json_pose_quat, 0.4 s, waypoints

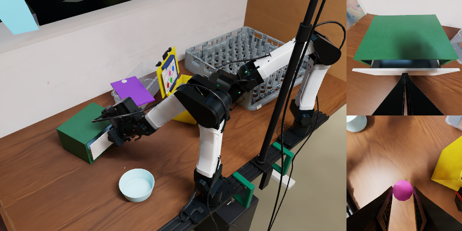R 218 64 106, 29 45 -85, 83 -56 -1, 37. L 401 378 100, 73 24 -63, 31 -95 -1, 0. Camera -356 698 881, 58 -48 -66, -63 -77 0
{"right": {"position": [0.218, 0.064, 0.106], "rotation": [0.135, -0.850, -0.448, -0.242], "gripper": 0.037}, "left": {"position": [0.401, 0.378, 0.100], "rotation": [0.071, -0.893, -0.139, -0.422], "gripper": 0.000}}

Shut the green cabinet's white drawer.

{"right": {"position": [0.214, 0.060, 0.089], "rotation": [0.119, -0.854, -0.451, -0.230], "gripper": 0.000}, "left": {"position": [0.414, 0.381, 0.110], "rotation": [0.071, -0.887, -0.139, -0.434]}}
